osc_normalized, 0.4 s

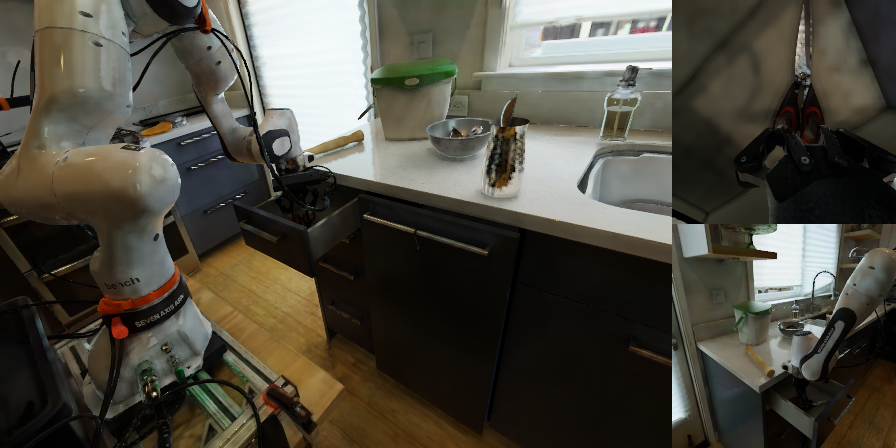R 499 183 -142, -1 0 -100, -78 63 1, 40. Camera -81 -571 368, 60 62 -50, 66 -74 -13

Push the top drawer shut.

[-0.016, 0.000, 0.417, 0.000, 0.000, 0.000, 0.11]
